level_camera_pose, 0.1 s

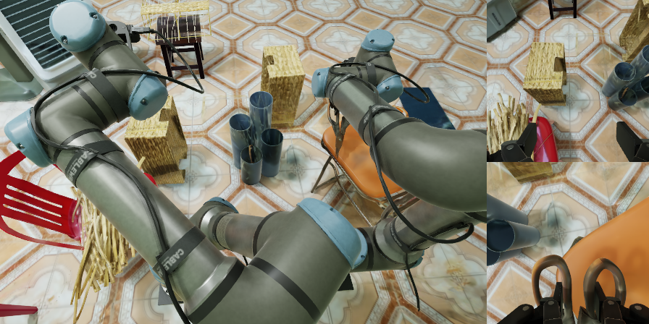R 359 724 702, 1 99 14, 99 0 -10, 35. L -270 491 549, -5 86 51, 100 1 8, 88. Camera 1292, 0 83 55, 100 0 0
R590681426501599514599500490035 L433623387495586551600501508088

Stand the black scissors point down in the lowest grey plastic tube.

R574682428500592539600500502000
